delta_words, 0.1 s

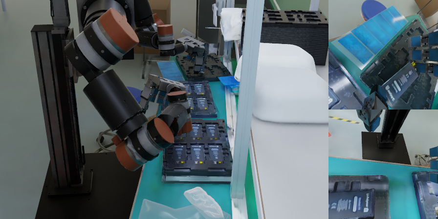R -55 779 1466, -35 91 -20, -46 -36 -81, 137, tips -101 -34 149, -160 -196 130, -132 -216 127, -102 -232 126. L 156 810 1975, -17 98 9, 6 -8 100, 81, tips -102 50 143, -128 161 144, -89 159 142, -58 168 137. Base. Camera 872, 0 47 88, 100 0 0

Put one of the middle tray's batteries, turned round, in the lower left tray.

R right 0 tipaway 0 open 2t500500500i500501500m500500500r500499500 L left 13 down 6 away 14 ccw 11 close 2t500499500i500500500m500499500r500500500 B500500500
